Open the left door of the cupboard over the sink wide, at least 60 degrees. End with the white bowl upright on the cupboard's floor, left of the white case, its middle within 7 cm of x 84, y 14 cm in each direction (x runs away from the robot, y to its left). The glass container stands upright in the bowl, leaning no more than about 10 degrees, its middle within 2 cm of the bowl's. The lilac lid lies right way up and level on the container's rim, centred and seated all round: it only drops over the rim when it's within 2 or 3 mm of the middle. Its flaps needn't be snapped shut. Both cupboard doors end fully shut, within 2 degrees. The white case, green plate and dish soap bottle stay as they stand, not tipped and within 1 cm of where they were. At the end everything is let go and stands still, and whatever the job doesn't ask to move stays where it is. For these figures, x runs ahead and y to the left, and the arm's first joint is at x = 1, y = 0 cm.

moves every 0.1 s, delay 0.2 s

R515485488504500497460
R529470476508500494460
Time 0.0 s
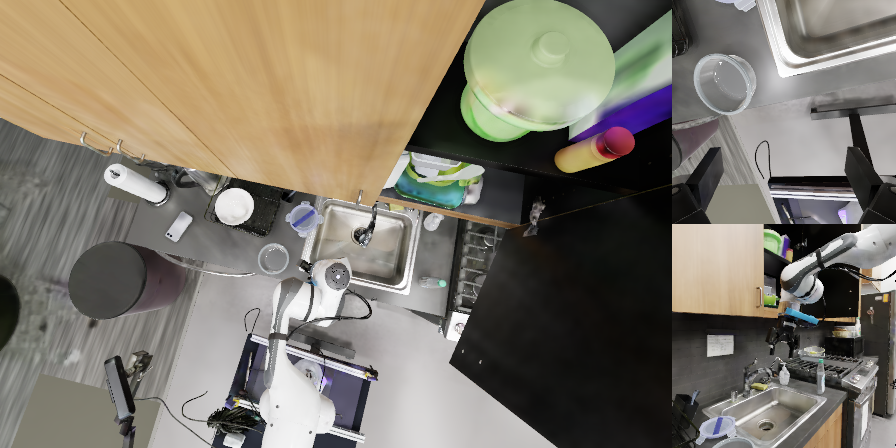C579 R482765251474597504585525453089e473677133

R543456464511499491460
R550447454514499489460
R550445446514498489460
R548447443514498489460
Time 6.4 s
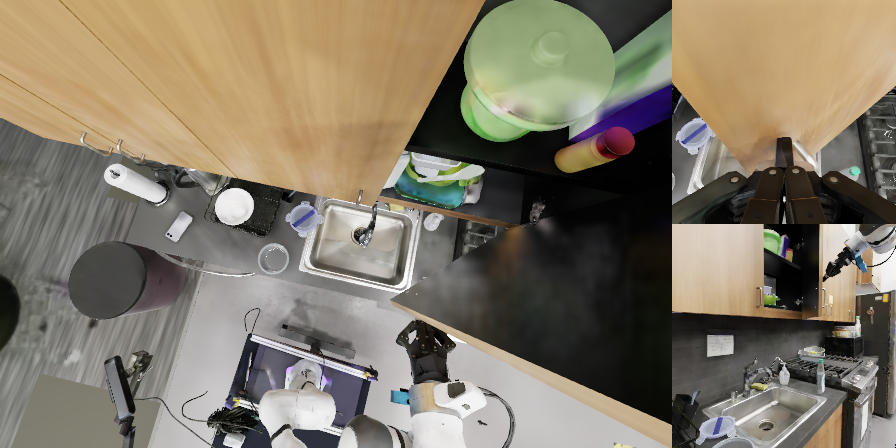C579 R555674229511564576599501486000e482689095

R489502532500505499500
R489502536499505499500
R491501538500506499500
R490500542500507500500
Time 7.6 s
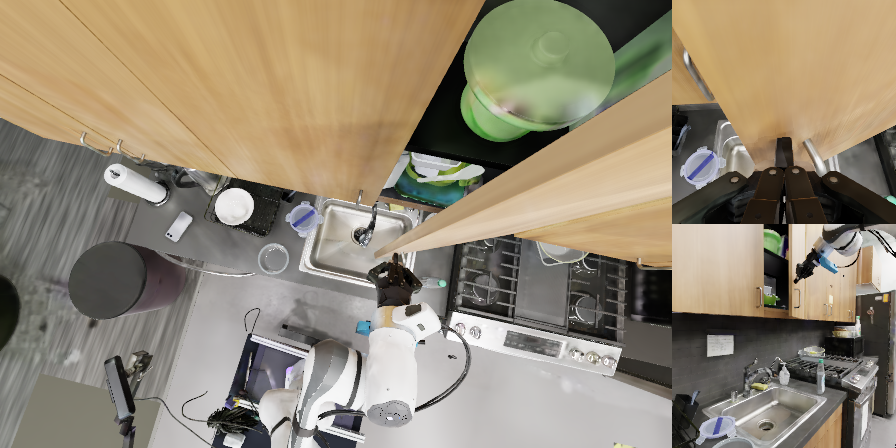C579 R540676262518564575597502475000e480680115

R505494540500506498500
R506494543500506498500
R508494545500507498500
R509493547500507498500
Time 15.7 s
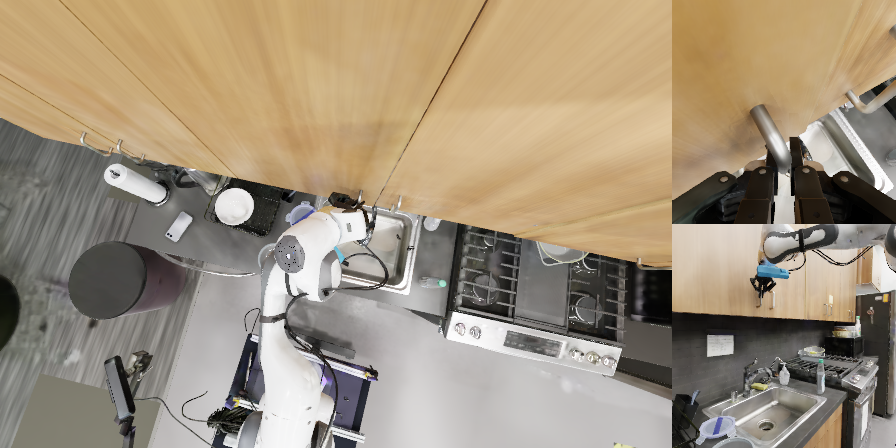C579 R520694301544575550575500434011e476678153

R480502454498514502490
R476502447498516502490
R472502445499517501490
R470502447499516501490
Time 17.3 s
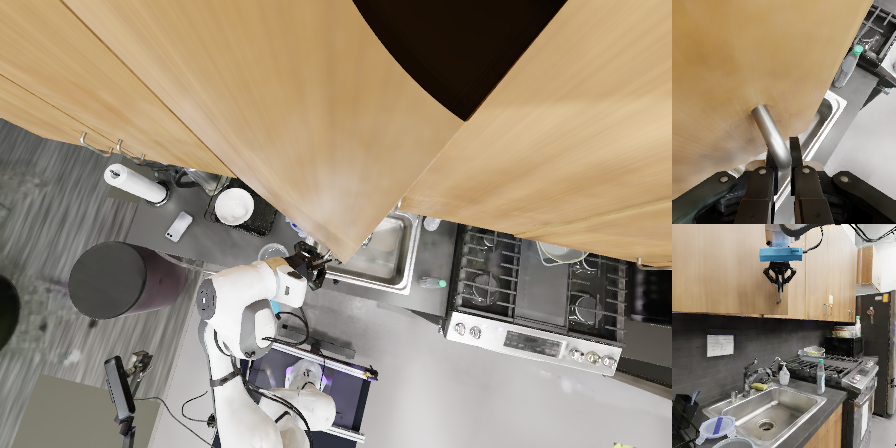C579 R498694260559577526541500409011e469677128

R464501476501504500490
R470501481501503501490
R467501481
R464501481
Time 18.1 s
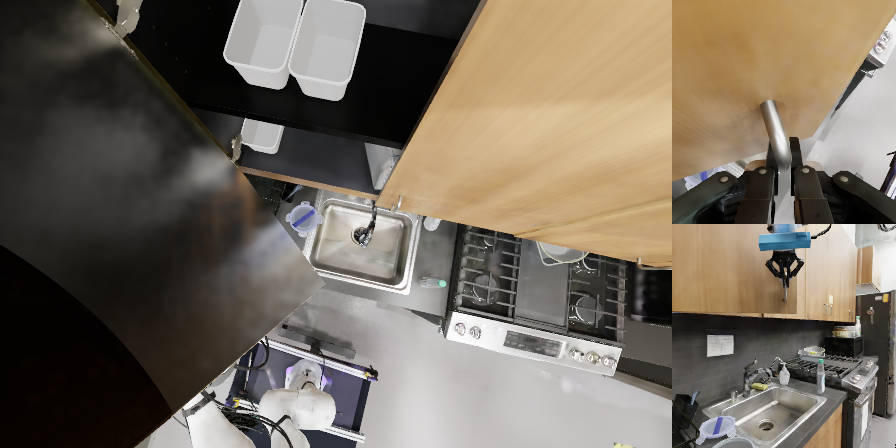C579 R481694245562575523535499406011e467679119

R458500483500502502490
R466500488500502502490
R462500488500502503490
R460500489499502504490
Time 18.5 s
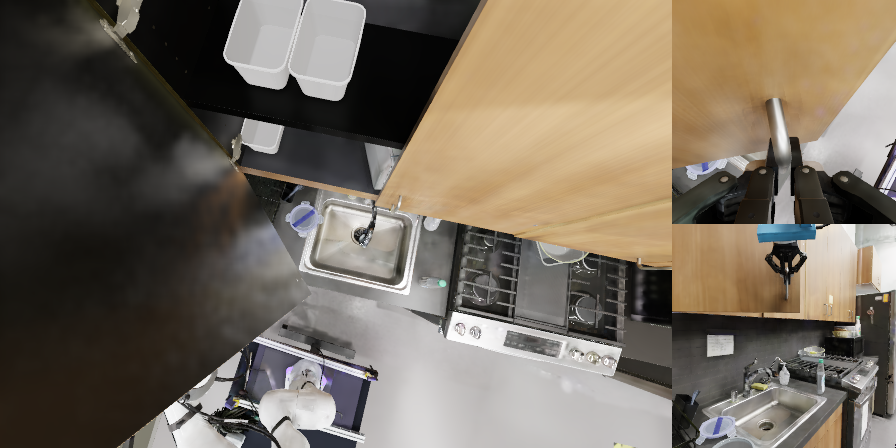C579 R469695238562575524536500407011e465680116

R455500488499502504490
R463500491498502504490
R460500492498503504490
R459499493498503504490
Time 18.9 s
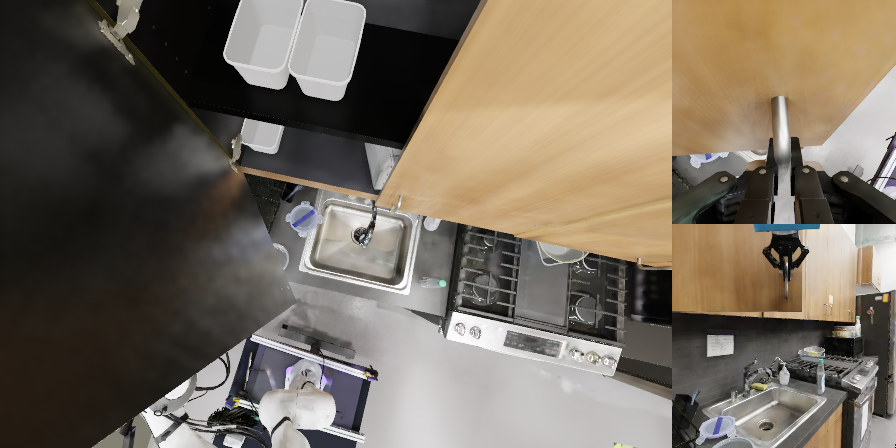C579 R460695235562574525536501407011e464680115

R454499493497504504490
R463499495497504504490
R460499496497504504490
R458499497497504504490
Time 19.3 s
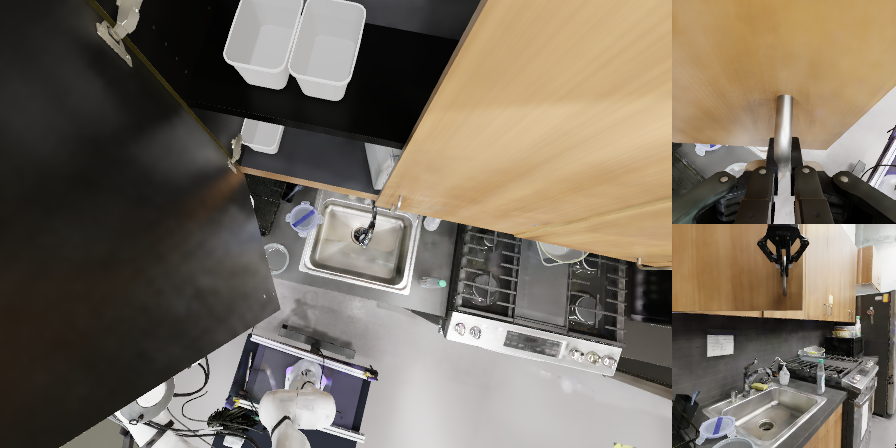C579 R449695231562574526537502407011e463680116

R453499498497504504490
R463499499497504504490
R462499501497504504490
R462498502496505503490
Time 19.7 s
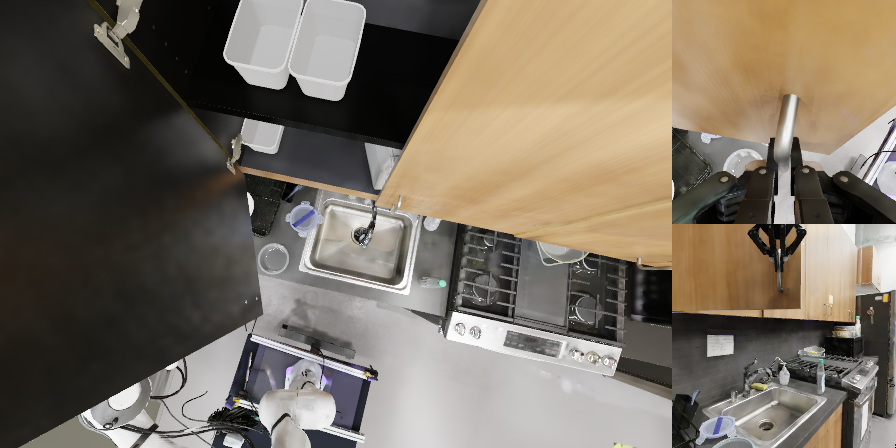C579 R437695229562574526537502407011e461679121

R457498503496505503490
R465498503496504503490
R462498505496504504490
R461498507496504504490
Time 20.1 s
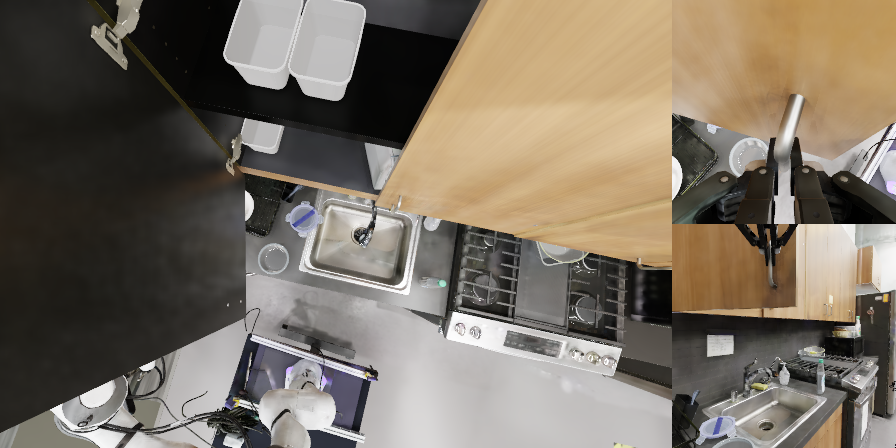C579 R423695229562573527537502407011e458679131

R458498508496504504490
R465498507496504506490
R468498508495504507490
R473498508495505508490
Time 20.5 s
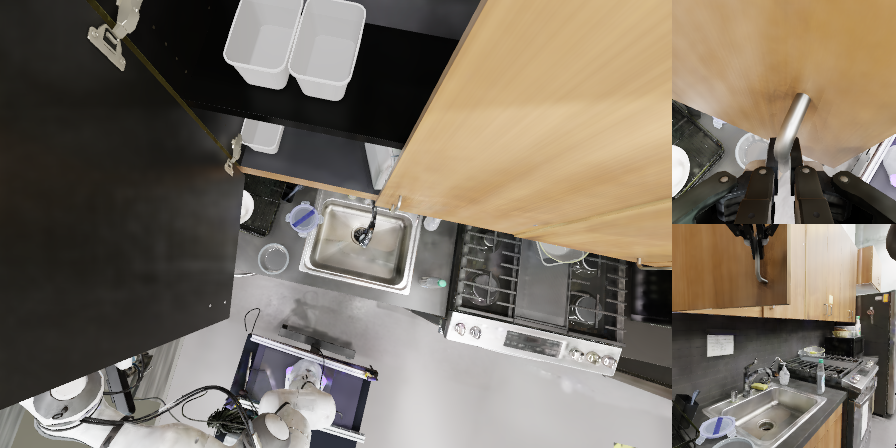C579 R414695229564571528538502407011e457679143

R476498508495505507490
R479498508495505507490
R483498507495505507490
R487498506495505506490
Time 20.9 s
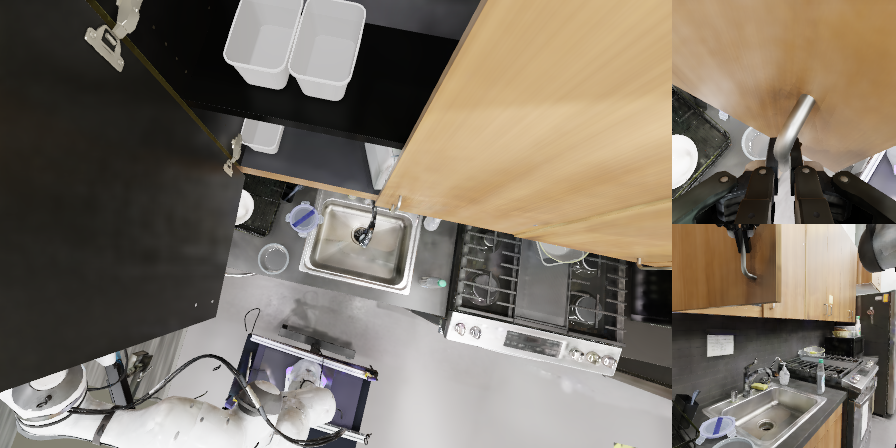C579 R405695231564572528538502407011e453682157

R491498505495505506490
R493498504496505505490
R494498504496505505490
R495498504496506505490
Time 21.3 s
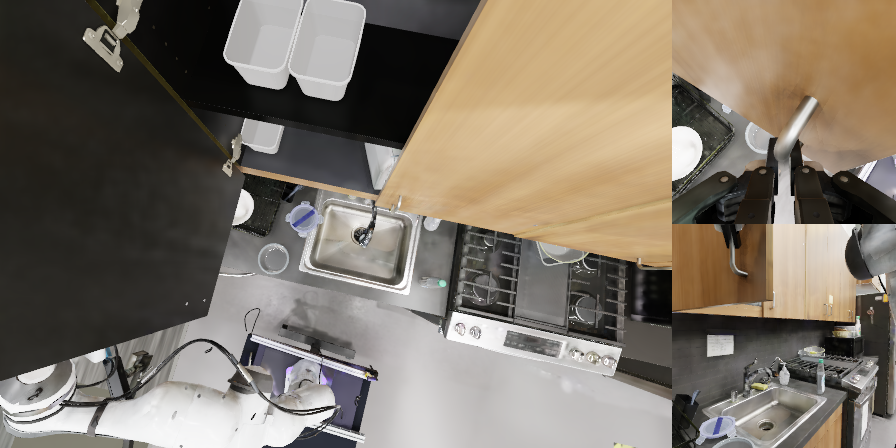C579 R398695232563573527538502408011e447686164

R498498503496506505490
R500498502496505505490
R503498501497505504490
R505498501497505504519
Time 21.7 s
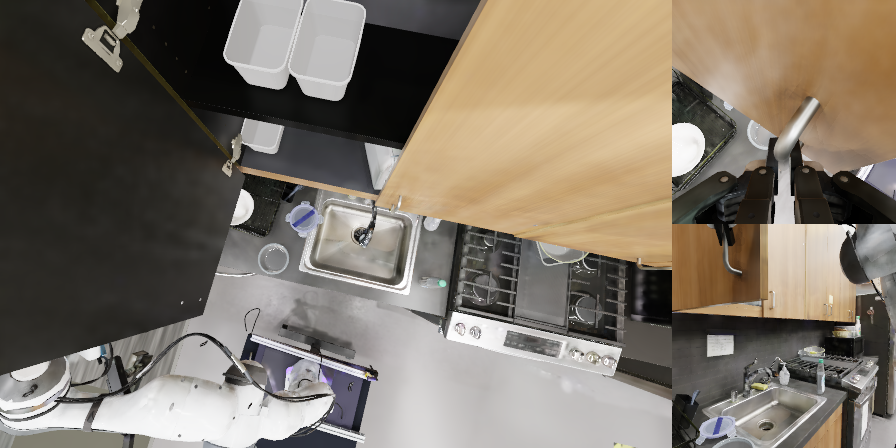C579 R396695233562574527538502408011e444688166

R506497500497505504519
R506497500497505503519
R507497504498505504510
R508497508499505504500
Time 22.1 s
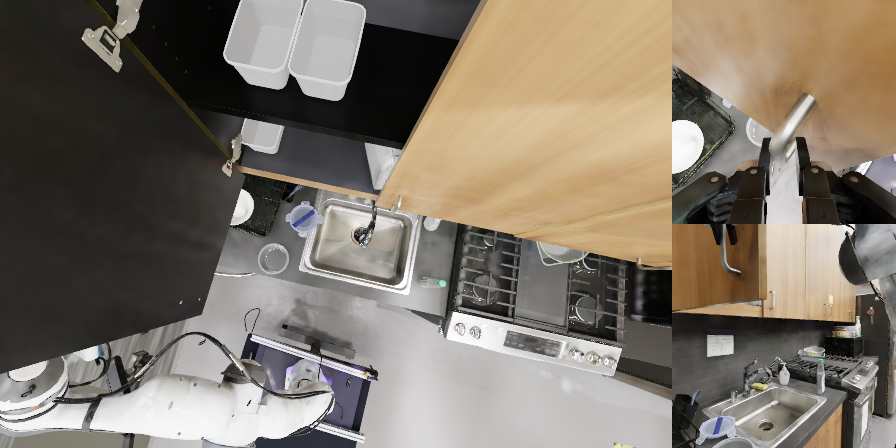C579 R395695232562574526538501408025e443689167

R507497509500504503500
R506497506500502502500
R503497503
R502497501
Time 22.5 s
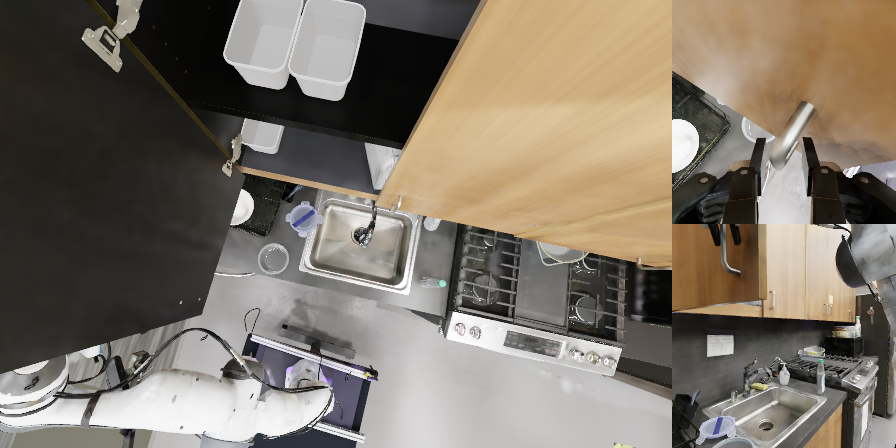C579 R396696233561577522534499406030e442690168

R501497500
R501498499
R501498499
R501498499
R501498499
R501498499
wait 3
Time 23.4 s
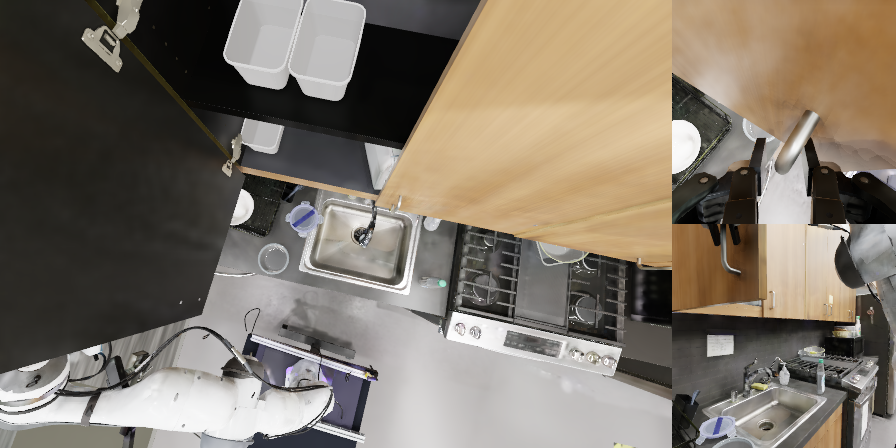C579 R396695233560577521533500406030e441690169

hold
hold
hold
R501501502
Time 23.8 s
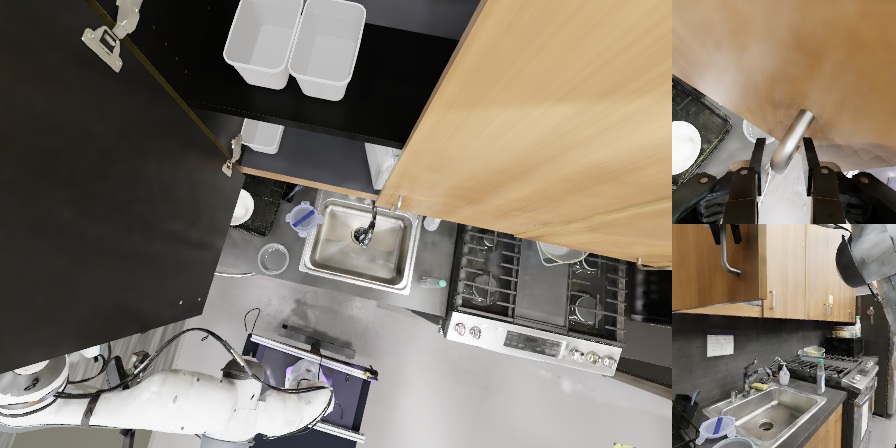C579 R396695233561576522534500406030e442690168

R501501502
R488505496501498500512
R474510490502496500512
R464513485503494500509
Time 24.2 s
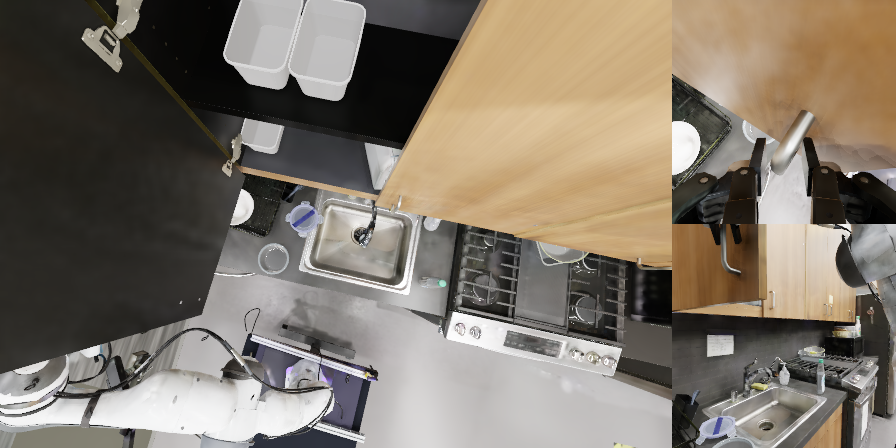C579 R397695233561576522534500406032e442690168

R470526488504493500500
R480539494504494501500
R493549499504496501500
R504539501503498501500
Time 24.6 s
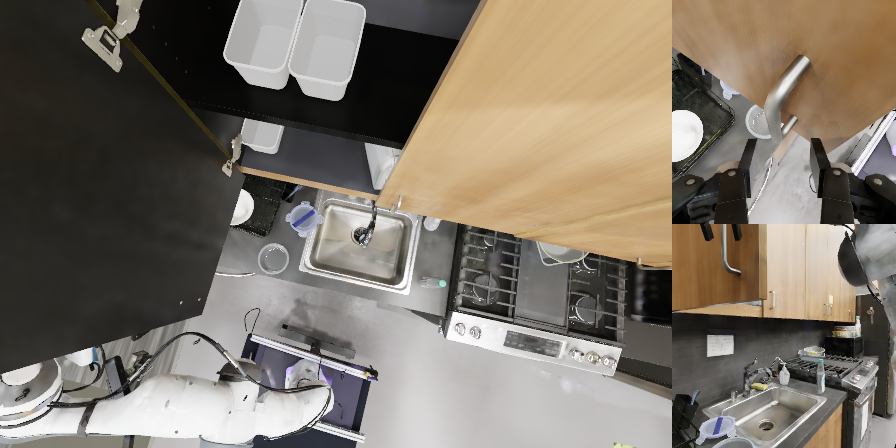C579 R389698229560575528541501409042e442689167

R509539499504498500500
R508541496505497500500
R507546494505497500500
R507536493505498500500
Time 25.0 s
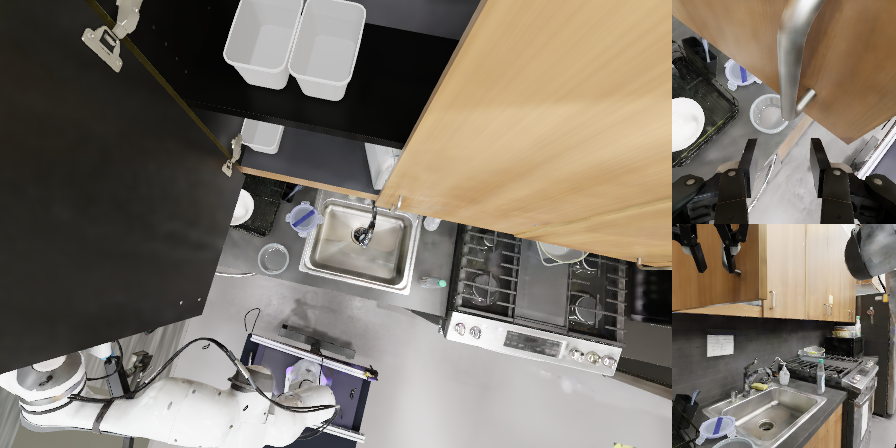C579 R388709231559575531545501411042e449685164

R507536494505498500500
R506538495505497501500
R505543496505497502500
R505532496505498502500
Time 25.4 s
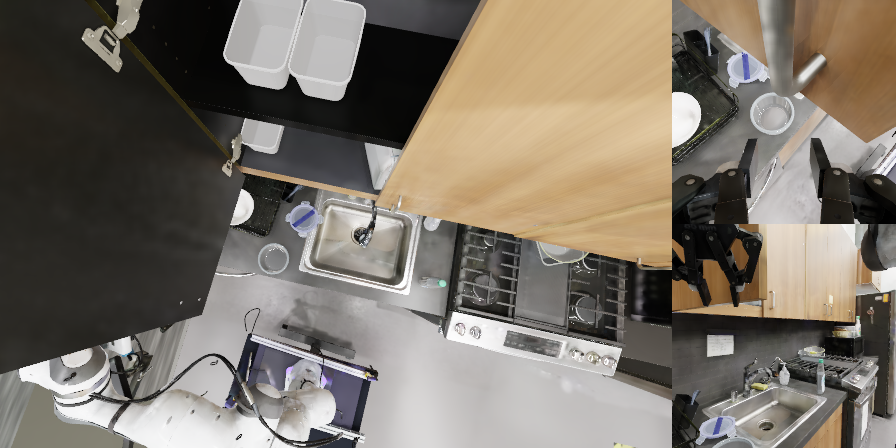C579 R390723231558573536550502413042e454681155

R506532498505497502500
R505533500505496503500
R504539501504496503500
R503529499504497503500
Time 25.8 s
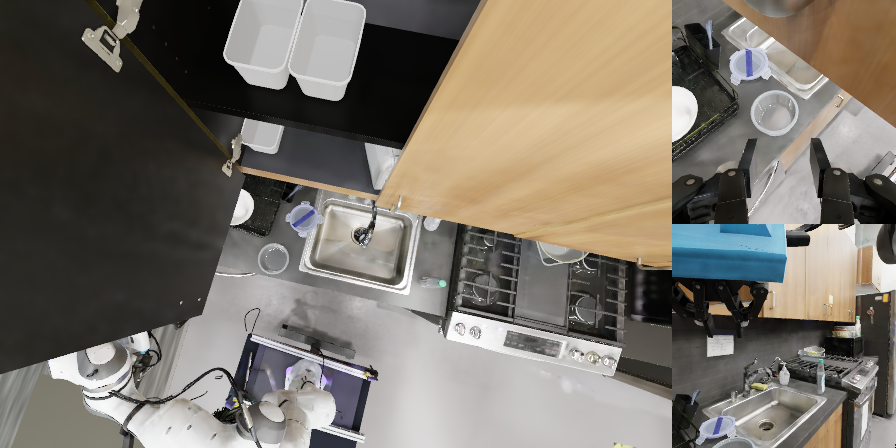C579 R392736231558571540553504416042e456679146

R502530501504496503500
R500532503504496504500
R500537505504495504500
R498528504504497504500
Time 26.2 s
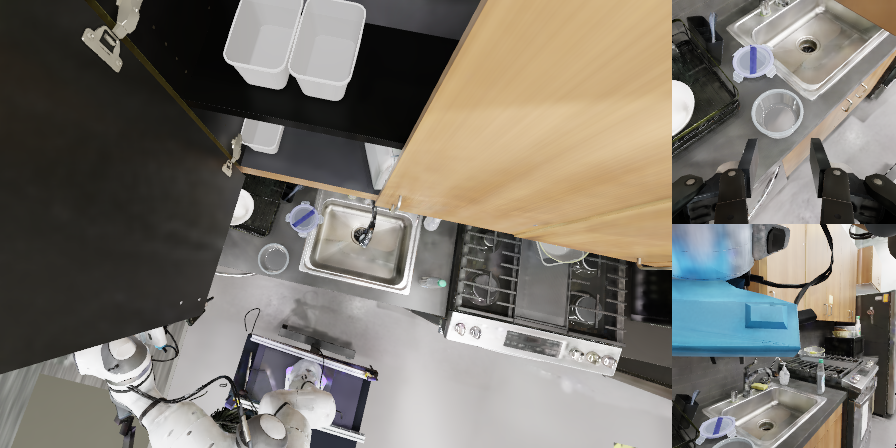C579 R395746233557569544557504418042e456679141

R498529507505497504500
R497530511506496504500
R497535514506495504500
R496527512505496504500
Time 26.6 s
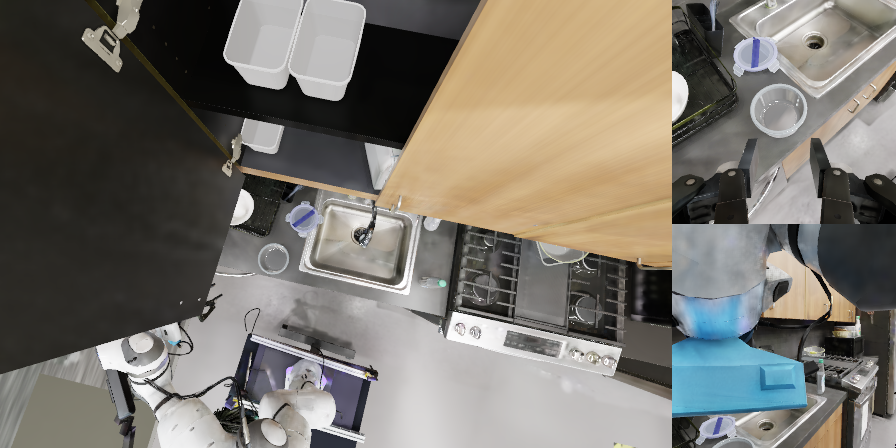C579 R398759234555569547561505421042e456679139

R495529513505496505500
R493532515504496505500
R493538518504495505500
R490532514503496505500
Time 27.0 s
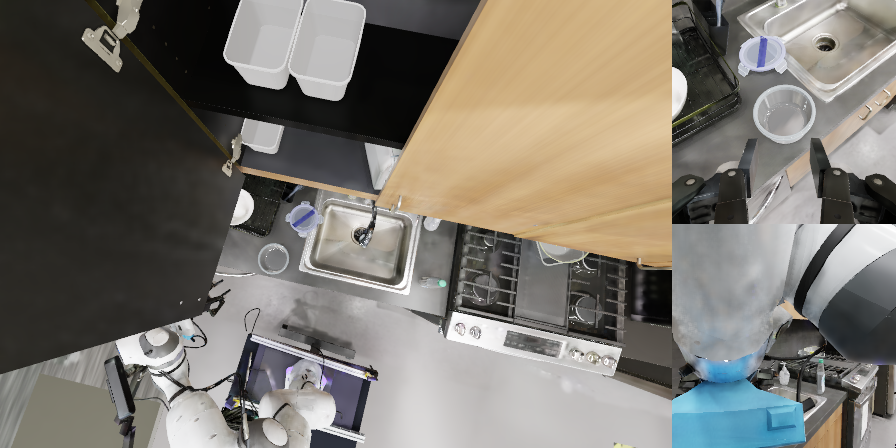C579 R401768238554566552565506424042e456679140

R490535515503496506500
R489537517503496506500
R490541519504495506500
R488534515502496506500
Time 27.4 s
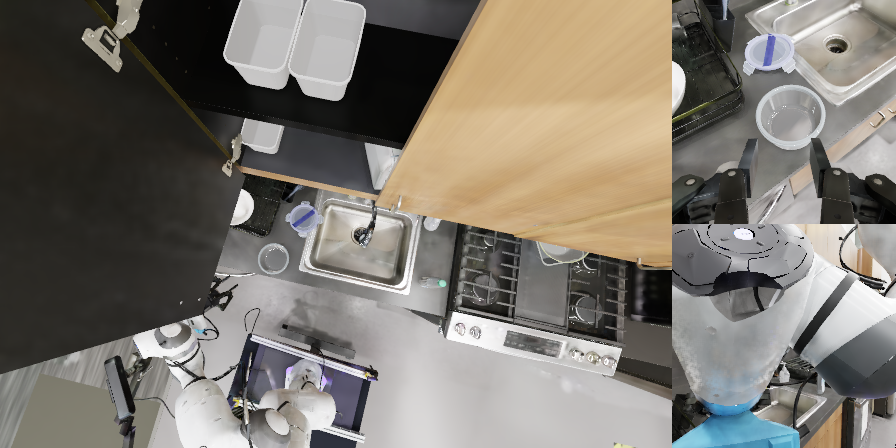C579 R404777242552565555568507427042e457679144

R488535519502496507500
R487534524502496507500
R488537529503495507500
R487531523502496507500
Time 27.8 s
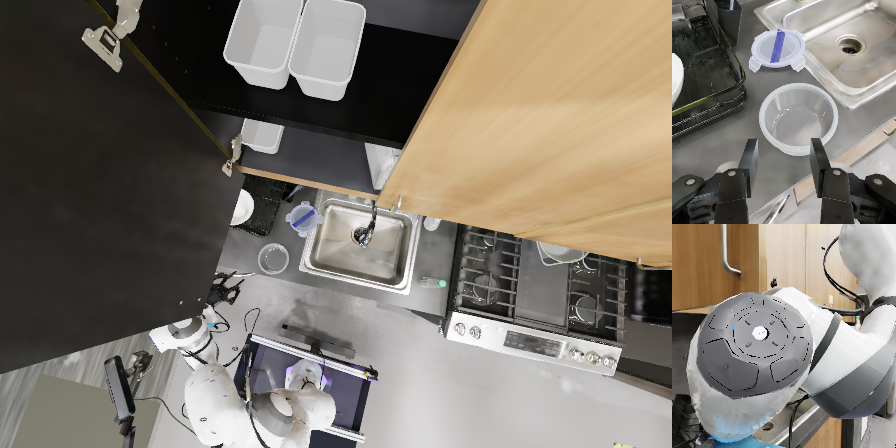C579 R406788247549563560573508432042e458680154

R487530527501495509500
R486526533501494510500
R488524540502492511500
R488519533501495510500
